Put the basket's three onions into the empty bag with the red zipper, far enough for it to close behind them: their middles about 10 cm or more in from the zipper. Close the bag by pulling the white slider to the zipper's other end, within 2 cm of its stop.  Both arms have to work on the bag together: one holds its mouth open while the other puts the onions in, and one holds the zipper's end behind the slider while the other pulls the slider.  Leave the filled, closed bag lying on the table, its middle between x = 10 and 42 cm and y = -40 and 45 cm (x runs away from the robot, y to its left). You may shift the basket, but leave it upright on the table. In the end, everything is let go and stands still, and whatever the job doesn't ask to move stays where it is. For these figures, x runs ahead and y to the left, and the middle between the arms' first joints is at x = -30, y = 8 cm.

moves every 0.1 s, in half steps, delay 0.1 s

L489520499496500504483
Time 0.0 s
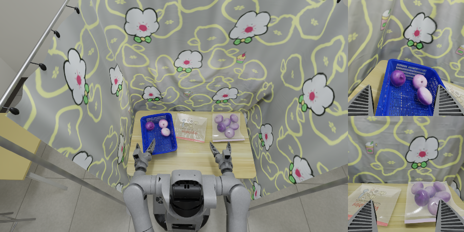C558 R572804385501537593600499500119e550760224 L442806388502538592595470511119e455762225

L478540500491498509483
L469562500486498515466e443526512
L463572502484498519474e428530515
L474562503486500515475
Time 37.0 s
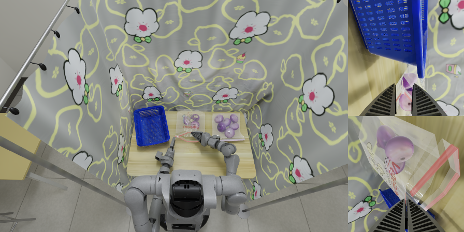C558 R527831417435546561494577436001e565803286 L492841409523524594504403524031e449789250

L504498496
L504500497
L505500498
L505500498
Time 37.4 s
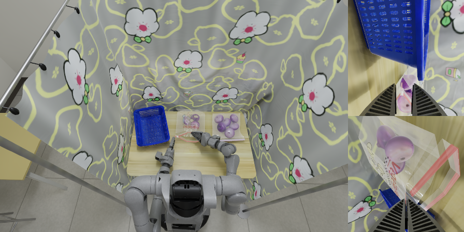C558 R527831417435546561494577436001e565803286 L491841408522525594502403525031e450789250

L504500497
hold
hold
hold
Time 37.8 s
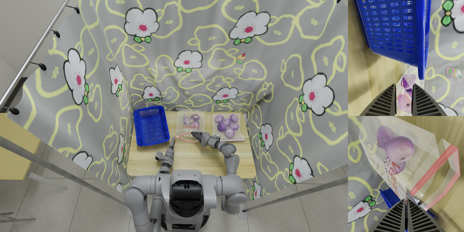C558 R527831417435546561494577436001e565803286 L492841408523525594502403525031e450789250

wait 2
L501508521
L503516539
L504518547500500500496
L505516545e483528547
L505512538500500500493e480524544
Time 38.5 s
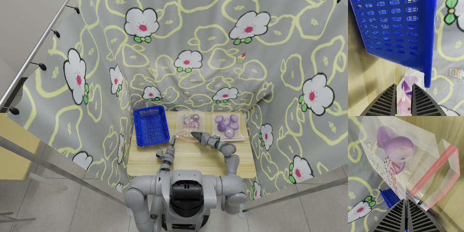C558 R527831417435546561494577436001e565803286 L493843415523525594502403525028e450793256

L500512536
L500506522500498500476
L497504510500498500479
L496504503
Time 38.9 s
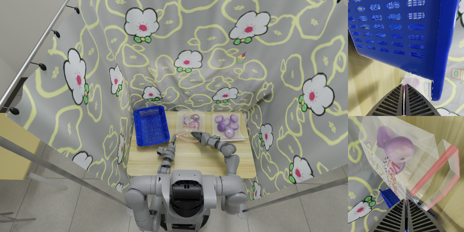C558 R527831417435546561494577436001e565803286 L494845420523525594502403525003e449796261

L496502503
L496502503
L496502503
L496502503
L497500501
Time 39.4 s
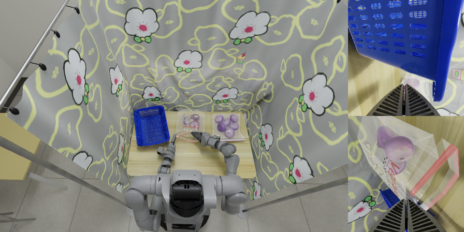C558 R527831417435546561494577436001e565803286 L494845420523525594502403525002e449796262

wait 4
R500500500500500500525
R500500500500500500525
R500500500500500500518
hold
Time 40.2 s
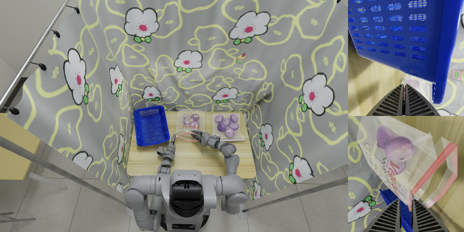C558 R527831417435546561494577436023e565803286 L494845420522525594502403525002e449796262

hold
hold
hold
R516490486
R533478470
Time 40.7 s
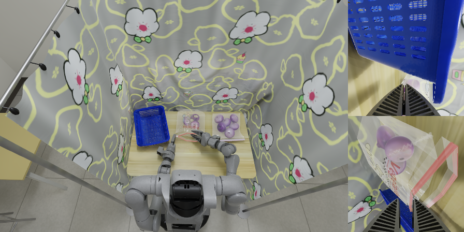C558 R528830417435545561494577436025e565803285 L494845420522525594502403525002e449796262

R526484461503500499509e551490452
R513498464505500498509e551486443
R478520471513500497511
R448536479521500497508
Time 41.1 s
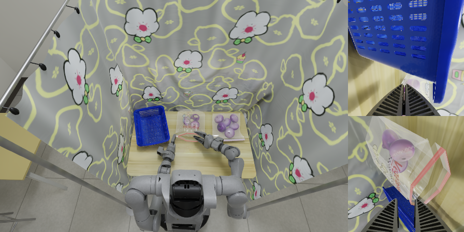C558 R531827412436543563494580440033e571802277 L494845420523525594502403525002e449796262

R427542481525500499511e467490450
R423546484525500499508e464490460
R425548485525500499511
R422546486525500499508
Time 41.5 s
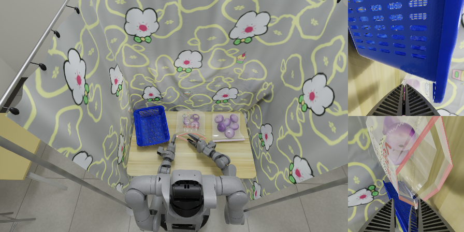C558 R518835410437532571496590457046e565800269 L494845420523525594502403525002e449796262

R435538488518500500508
R449530490515500501505
R476518495509500500500
R496508500
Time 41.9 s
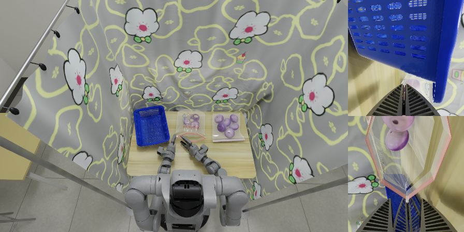C558 R506841408437522574497595470054e559799267 L494845420523525594502403525002e449796262

R502502501
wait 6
R482506522
R465512543
R464508549
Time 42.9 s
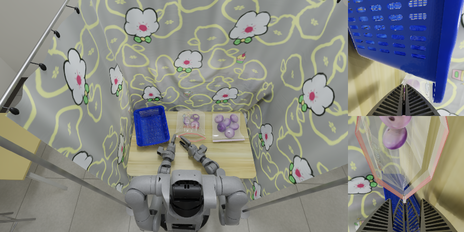C558 R503843410437522575497595470054e558799268 L494845420523525594502403525002e449796262

R471506544
R485502526500500500460
R496498512500500500460
R498500504500500500464
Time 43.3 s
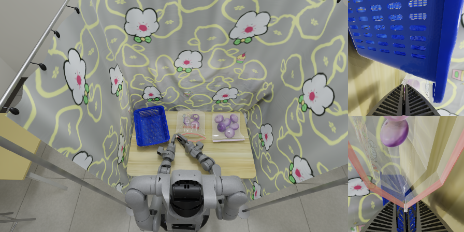C558 R499844417437522575497595470024e555801275 L494845420523525594502403525002e449796262

R499500502500500500488
R499500502500500500493
R501500503500500500493
R501500503500500500493
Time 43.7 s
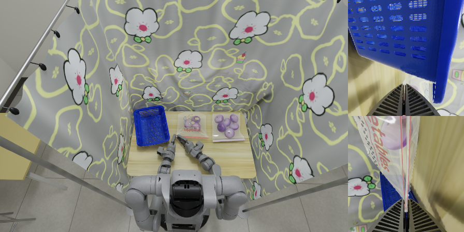C558 R499845417437522575497595470007e555801275 L494845420523525594502403525002e449796262

hold
hold
hold
hold
R510492503 L501492503
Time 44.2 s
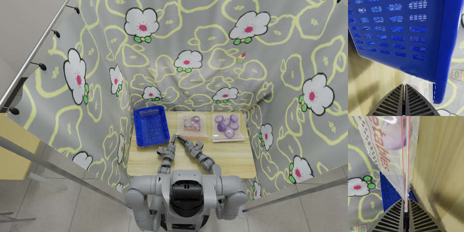C558 R499845417437522575497595470007e555801275 L493845420523525594502403525002e449796262

R518484504497500501493 L501484503498500499499
R537468507493500501493 L501468507496500500499
R549456509493500501493 L504456511494500499499
R569444510494502499493 L503446513491500500499e490502506
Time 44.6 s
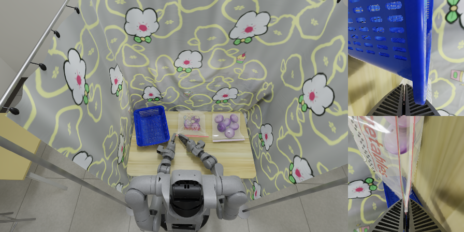C558 R503840418437524574497594466007e557801275 L494841421523527594502404527002e449796262

R581438509492502498493 L503440513489500499499e490506511
R590434511491500500493 L496436516491500500499
R595434511491500500493 L496436518491498500499
R596438510494500499493 L498440517491498500499
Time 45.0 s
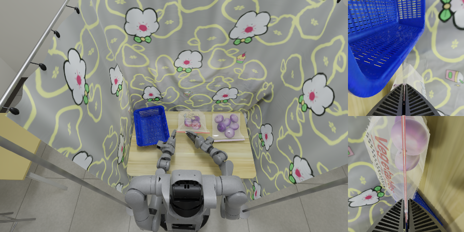C558 R519829419437529572496591459007e563802277 L495830423523534591503406535002e449797264

R597444508494500499493 L498444517493498501499
R598460506 L497460514e490512529
R597472503499500497493 L496472512497500501499e480510526
R591488496e585484504 L493488505
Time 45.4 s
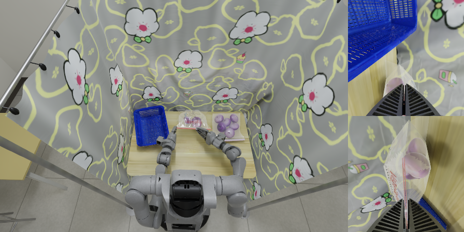C558 R539819420437532571495589455007e575802281 L495821426523539589503408539002e450798268

R587494496e585478500 L494494504
R577502494
R562502493
R546502494
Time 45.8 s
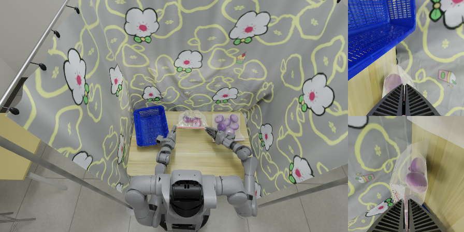C558 R555818420438533571496589455007e588799282 L495819426523539589503408540002e449799269

R534502495e538484499 Le486502506
R518498495e530488497 Le486502506
R507500495
hold
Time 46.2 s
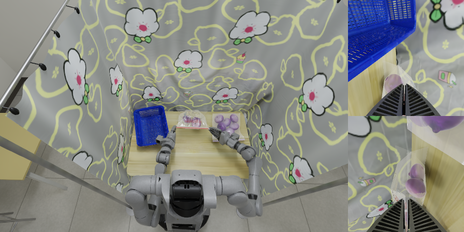C558 R561818420438533571496589455007e593797282 L494819426523539589503408540002e447799270

hold
hold
R500510496 L500510496503500499499
R500520491504498502493 L501520494504500500499
R499544484509498500493 L500544487507500499499
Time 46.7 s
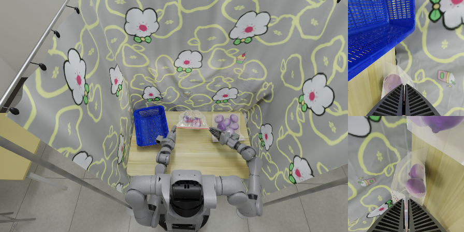C558 R561819419437532571496590456007e593797282 L495820426523538590503408538002e447799269

R497558479512500499493 L498560481512498499499
R495568473513500500493 L496572476512498499499
R496570471513498500493 L498578472513500500499
R497564474513498500493 L497574474513500500499
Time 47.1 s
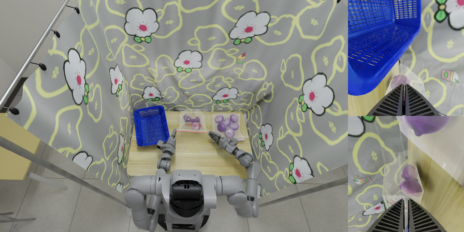C558 R561831416438526574497593464007e588799281 L495831423523529593502405530002e445797264

R497556479513498500493 L498570477512500499499
R497540483510500503493e503498499 L498552481507500499499
R497524487507500504493e515494492 L498538486504500500499
R504516493503500499521 L499520493503500499527
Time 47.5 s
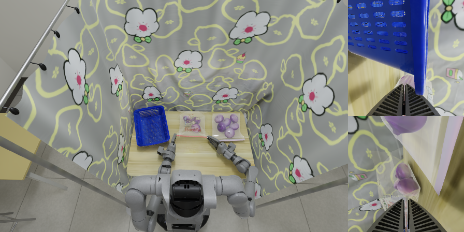C558 R560842412437519576497596473007e585800282 L495842419523521595501402522002e443796263

R504508496500500500521 L499510497500500500527
R501502498500500500517 L497500501500500500518
hold
L500502500
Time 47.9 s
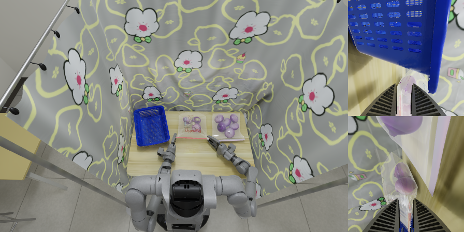C558 R561843412438519576497596473026e586799282 L494843419523521595501402522027e443796263

hold
hold
R499494470 L500494473
R498486445 L498488445
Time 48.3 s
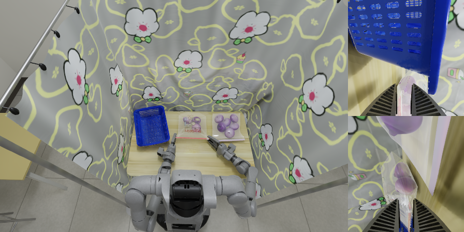C558 R560843411437519575497596473026e586799280 L494843418523521595501402522027e442795262

R502484438 L498486437
R499486439 L499490439e505468445
R498490463e512484459 L498494463e508480466
R498492486e513490482 L503498486
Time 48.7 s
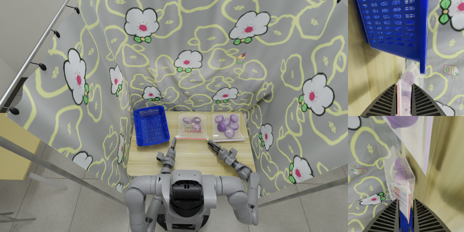C558 R560840400437520575498596473026e585797271 L494841408523522595501402522027e442791254

R503498499 L504498497
R502496501 L503496499
R502494501 L503498499
R502496501 L503498499
R503496504
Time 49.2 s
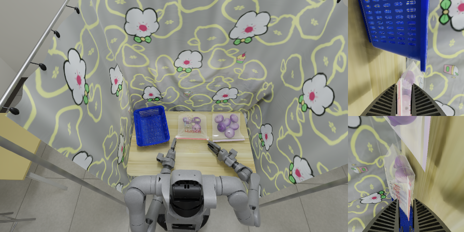C558 R560840399437520575498596473026e587796269 L494841407523522595501402522027e442790252

R504498502
hold
hold
hold
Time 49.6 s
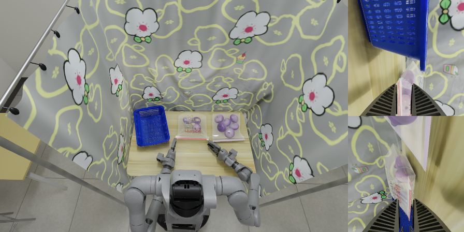C558 R560840399437520575497596473026e587796269 L494841407523522595501402522027e442790252

hold
hold
hold
hold
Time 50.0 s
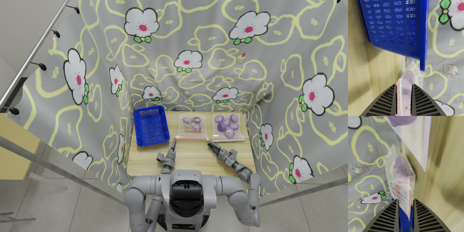C558 R560840399437520575497596473026e587796269 L494841407523521595501402522027e442790252

hold
hold
hold
hold
